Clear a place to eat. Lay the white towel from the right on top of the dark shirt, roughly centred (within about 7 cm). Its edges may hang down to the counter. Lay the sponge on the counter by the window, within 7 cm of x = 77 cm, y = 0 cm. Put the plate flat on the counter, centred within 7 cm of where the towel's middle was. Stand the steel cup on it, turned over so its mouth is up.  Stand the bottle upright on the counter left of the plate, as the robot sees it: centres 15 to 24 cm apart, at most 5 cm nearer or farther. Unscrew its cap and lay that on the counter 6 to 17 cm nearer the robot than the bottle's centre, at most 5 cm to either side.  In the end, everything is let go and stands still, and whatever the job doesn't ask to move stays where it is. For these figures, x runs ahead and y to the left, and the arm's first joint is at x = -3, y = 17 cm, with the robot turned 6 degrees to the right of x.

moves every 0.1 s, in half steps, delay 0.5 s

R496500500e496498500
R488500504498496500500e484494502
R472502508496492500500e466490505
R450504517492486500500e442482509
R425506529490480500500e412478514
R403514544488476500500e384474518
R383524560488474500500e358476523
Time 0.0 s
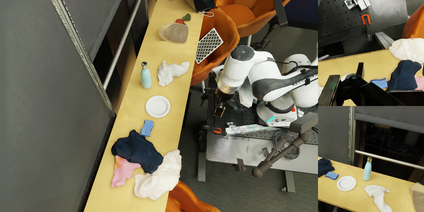C563 R565727361498600491463491408088e680628378

R367540582488472500500e336480527
R358558605490470500500e321490531
R352578629494468502500e307504535
R353598653498466502500e297520540
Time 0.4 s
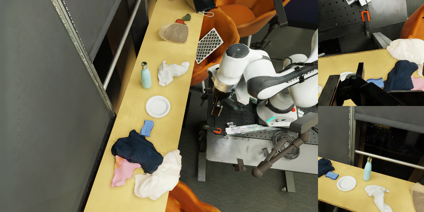C563 R560727363499599488469488406088e675626379

R359618677502464502500e293538542
R371638698508462500500e293556546
R405604646508472500500e347550533
R417616659512470500500e351564537
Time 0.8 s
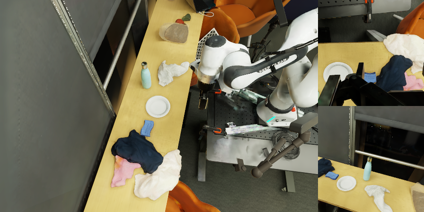C563 R545733373499598481481482403088e657624383

R429626679514466500500e355578541
R444646719520458498500e349598547
R459614675516468498500e383580538
R473626687518466494500e383596540
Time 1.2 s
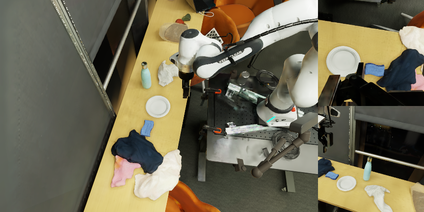C563 R528749398502598481496481402088e631627389

R483632694520460492500e387608540
R498642720524452488500e387626544
R499608672520462490500e415602536
R509610674522460488500e421610537
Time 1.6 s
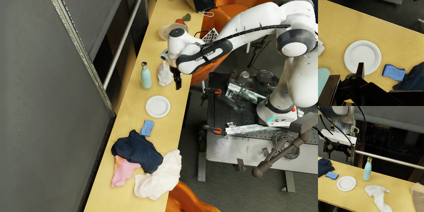C563 R522767422505599487511487402088e612637394

R517606674522456486500e429614535
R527606686522450482500e433624535
R537606685522448480500e439630537
R537598673520450480500e449626537
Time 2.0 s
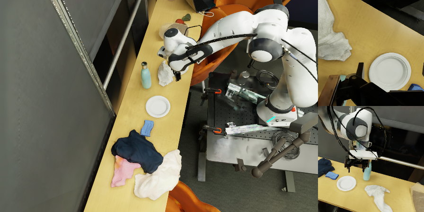C563 R523786449511599497528494404088e597650399

R533584649518454480500e461616531
R522566624516460482500e470598527
R512546596512466486500e480578520
R499526568510476492500e488554514
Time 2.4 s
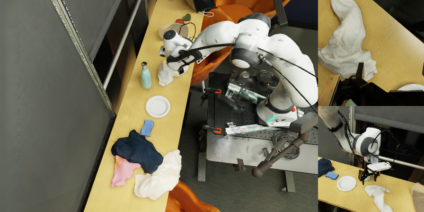C563 R529802473519598509546499411088e587665404

R491510546506484496500e494532510
R487500530504490500500
R486494522504492500500
R488492518502494500500
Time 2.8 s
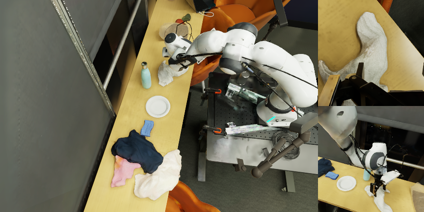C563 R537815492526594520563499422088e581680408

R490492518
R492494518
R494496514
R496498510
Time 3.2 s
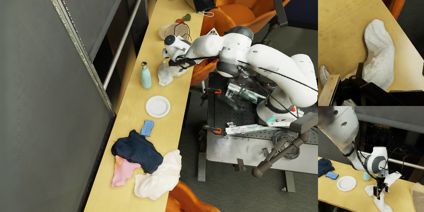C563 R538818497528593524568499427088e580685409

R498500506
hold
hold
hold
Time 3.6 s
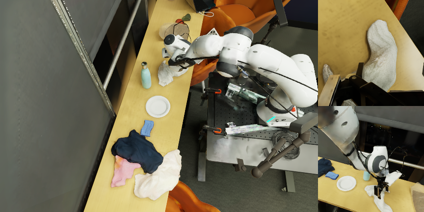C563 R537817499527593525569499428088e580686409

R500500496
R500500496
R500500496
R500500496
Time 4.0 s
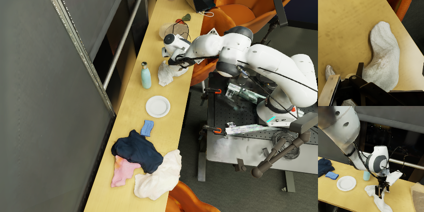C563 R537817500527593526570500428088e580686410

R500500496
R500500496
R506512502
R514524508498500502500
R530560525
R545592543496500506500
R545620553498500506500
R543636557498500508500
R527620548500500506500
R511602536502498506500
R496570524502498506500
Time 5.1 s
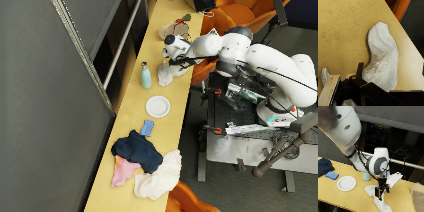C563 R540821501528593525570498428088e580688412

R486548516502498508500
R484528508502500508500
R486520504500500506500
R488514502500502506500
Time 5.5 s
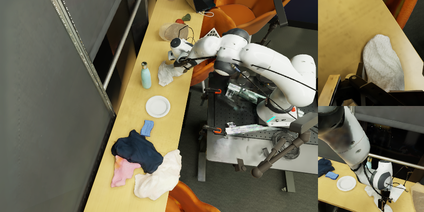C563 R549838507528593523569497428088e582699420

R490510500500502506500
R492510500500502506500
R492510498500502506500
R492508500
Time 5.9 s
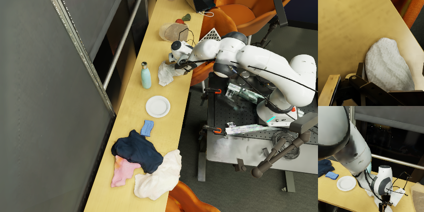C563 R549844510527593524570498429088e583706422

R494508500
R494506500
R496504500
hold
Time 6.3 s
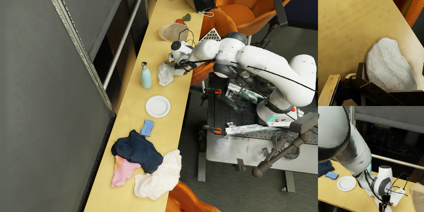C563 R549845510527593524570498428088e583707422

hold
hold
hold
hold
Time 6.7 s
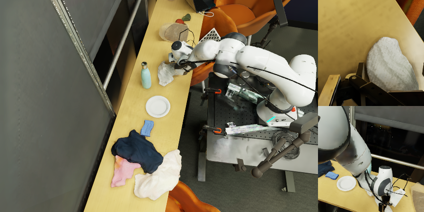C563 R548845510525594524569500428088e583707422

R500500498500500500460
R500500498500500500460
R502500498500500500460
R510504494498502498460
R514506494498502496460
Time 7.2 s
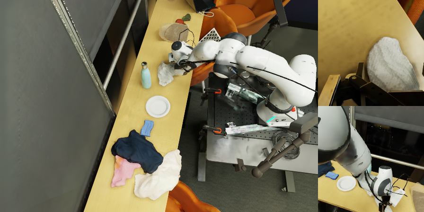C563 R548846510525594524570500428088e583707422

R516506494498502496460
R516506494498502496460
R514504494498502498460
R514504496498502498460
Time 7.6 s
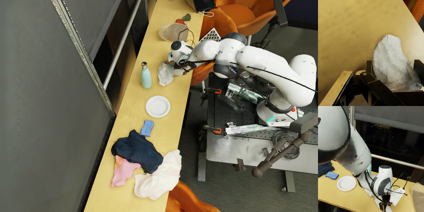C563 R546845511523594525570501429061e583707422

R514504496498502498460
R514504496
R514504496
R514504496
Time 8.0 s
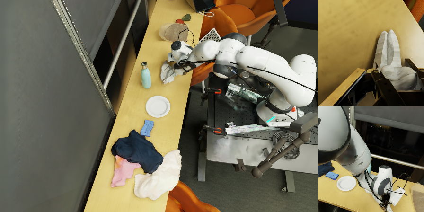C563 R546845511524594525570501429040e583708422

R514504496
R514490496
R514476496
R514434496
R514392494
R514348486
R512314474498506498490
R509312430498512496490
R510322386496518496490
R509364338496526496490
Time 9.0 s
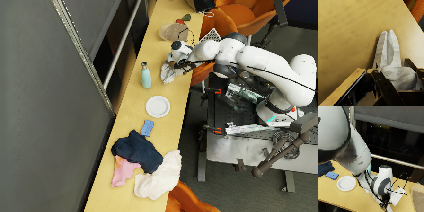C563 R546844511523594525571501429039e583706422

R509400306496532498490
R510430292498536498490
R512444294500536498490
R512448300500538498490
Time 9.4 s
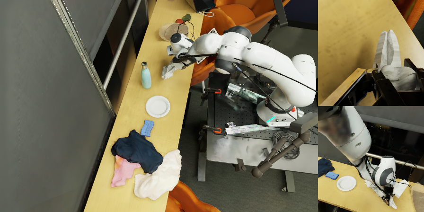C563 R543825510522594526570503429039e582692417

R511448306500538498490
R505446310500540500490
R501444314500540500490
R495446318498542502490
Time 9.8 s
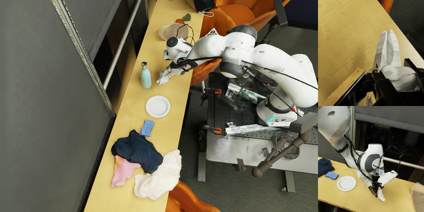C563 R537815485524594523563503422039e580678401

R489446320498542502490
R483450322498544502490
R479452322498546502490
R471456322498546504490
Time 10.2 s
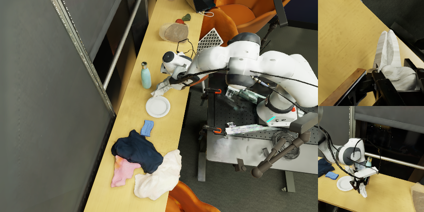C563 R533813455527594520551503414039e581672385

R463458325496546504490
R455460329496548506490
R449460333496550506490
R441462335496550506490
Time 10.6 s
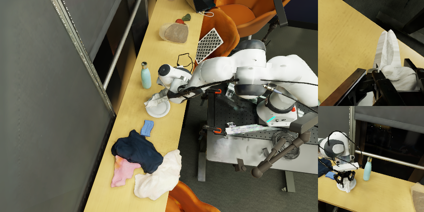C563 R528811428528595515536504407039e584668372

R437464339498550506490
R429470341498552508490
R425476345500552508490
R421484349502552508490
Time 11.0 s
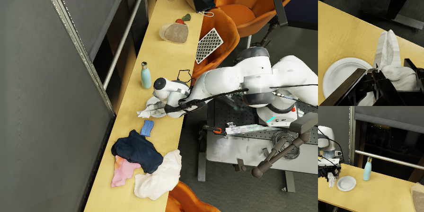C563 R520809400525596508517504402039e586667363

R417488351502552508490
R413492354504552508490
R411494356504550508490
R424524377506542504490
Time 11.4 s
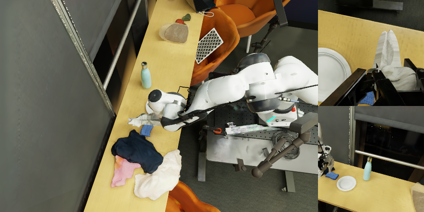C563 R509806374520598500495501400039e588668357

R436552397506536502490
R459578437506526500490
R473592468506518498490
R482584492504512498490
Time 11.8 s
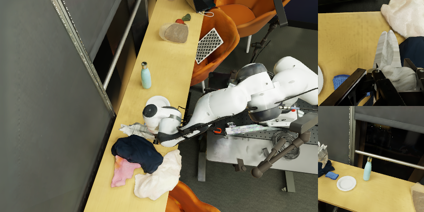C563 R497806349512599495472499404039e588675350

R482568502502508500490
R480554506502508500490
R482546506502508500490
R486534502502508500490
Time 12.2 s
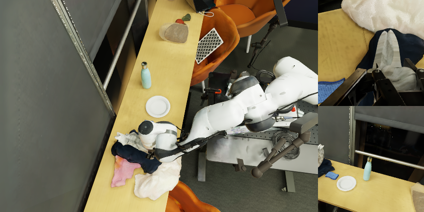C563 R489814333509599494459498409039e586687346

R488526500502506500490
R490512500500506500490
R490502500500506500490
R492494500500508500540
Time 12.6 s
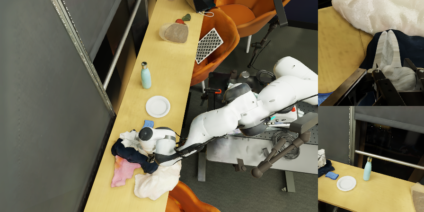C563 R489827332509599495458500409038e584698346

R494490500500508500540
R494490500502508500540
R494488502502506500533
R494488506502506500524
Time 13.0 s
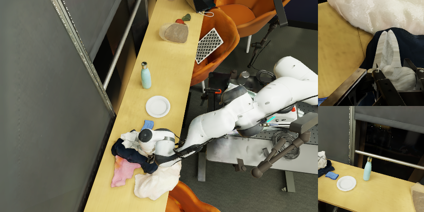C563 R488832332509599496458500409038e583703347

R496490508502504500515
R498492508502502498505
R502494506
R504494504
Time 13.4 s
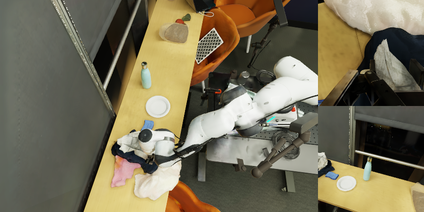C563 R488832332509599495456499410060e582704347

R506496502
R506496502
R506496500
R506496500
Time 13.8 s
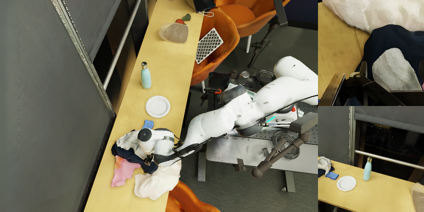C563 R486832332508599494454499411080e582704348

R504496500
R504496500
hold
hold
